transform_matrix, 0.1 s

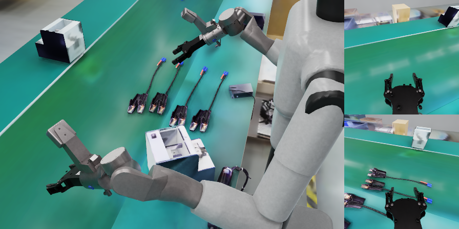R 469 -338 114, 78 21 -59, 27 -96 1, 70. L 575 338 114, 79 -22 -57, -27 -96 0, 70. Camera 136 787 797, 23 -73 -64, -96 -29 0
right matrix: 0.568 0.267 0.779 0.469 0.163 -0.964 0.212 -0.338 0.807 0.006 -0.591 0.114; gripper: 0.070
left matrix: 0.550 -0.271 0.790 0.575 -0.157 -0.963 -0.221 0.338 0.820 -0.003 -0.572 0.114; gripper: 0.070

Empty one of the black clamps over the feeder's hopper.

right matrix: 0.563 0.297 0.771 0.472 0.181 -0.955 0.236 -0.332 0.807 0.006 -0.591 0.114
